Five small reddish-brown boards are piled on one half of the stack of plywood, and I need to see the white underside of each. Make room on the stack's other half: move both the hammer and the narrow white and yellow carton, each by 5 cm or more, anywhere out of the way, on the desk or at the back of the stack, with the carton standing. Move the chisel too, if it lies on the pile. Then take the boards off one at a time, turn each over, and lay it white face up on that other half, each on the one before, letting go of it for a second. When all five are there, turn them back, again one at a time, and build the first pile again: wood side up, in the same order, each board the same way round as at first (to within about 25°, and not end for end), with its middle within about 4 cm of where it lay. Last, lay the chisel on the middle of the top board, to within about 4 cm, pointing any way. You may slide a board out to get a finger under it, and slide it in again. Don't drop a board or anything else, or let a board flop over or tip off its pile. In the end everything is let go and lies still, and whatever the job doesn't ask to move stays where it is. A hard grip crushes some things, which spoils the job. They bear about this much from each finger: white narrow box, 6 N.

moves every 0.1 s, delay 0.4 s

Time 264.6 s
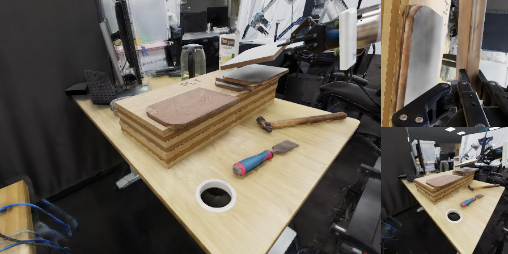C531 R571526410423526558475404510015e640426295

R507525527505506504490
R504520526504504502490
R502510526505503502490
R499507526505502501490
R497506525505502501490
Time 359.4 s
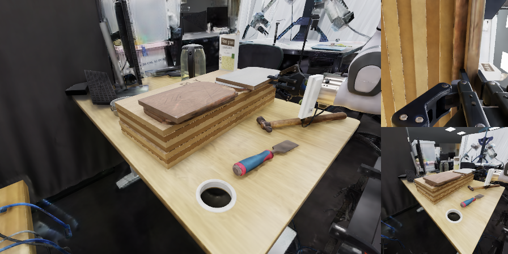C531 R571554424430500572500400500015e607441338

R503470496499500499490
R504460495500499499490
R503451493499497497490
R501446492499494495490
R494442493497490491490
R488439494495488489490
R483438497494486488490
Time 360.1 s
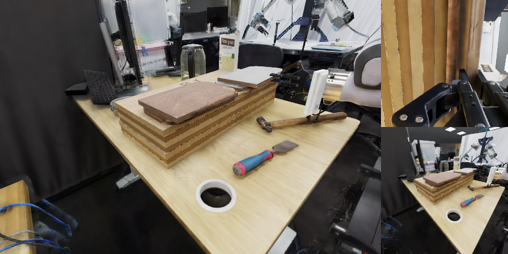C531 R573551422429504570496400502015e612436331

R479438502494485487490
R475440507494485486490
R472444510493485485490
R467448512494485484490
R465451512494485484490
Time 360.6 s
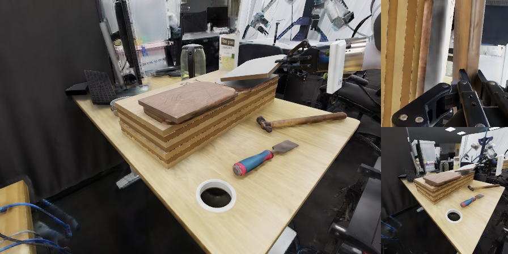C531 R573537416421522557477403506015e628427310

R463453513495485483490
R463455512495486483490
R462457512496486483490
R461458511497487483490
R460460509497486484490
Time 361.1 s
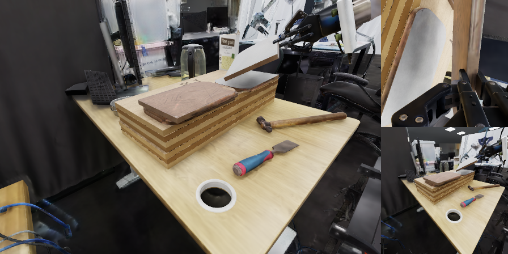C531 R568523414418544537454411504015e637426297

R460462508497486484490
R460466507498485483490
R461470508499485482490
R460474508500486481490
R459477508500486481490
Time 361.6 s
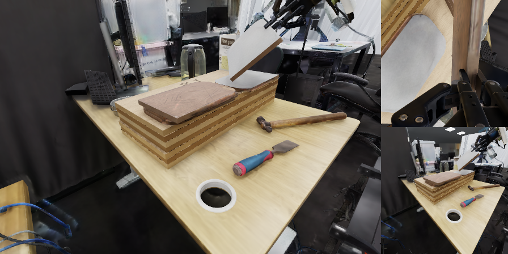C531 R560511414428566519432427492015e635425295

R459480507501486481490
R458481506502486481490
R458483504503485481490
R457484502504485482490
R457485499506485483490
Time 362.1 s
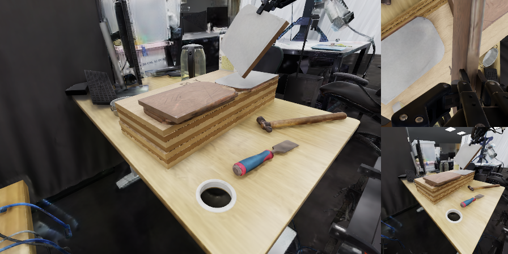C531 R552500411446584507419450470015e631425297

R456487497507486483490
R457489495508486483490
R457490493509485484490
R457492491510485485490
R458494490511485486490
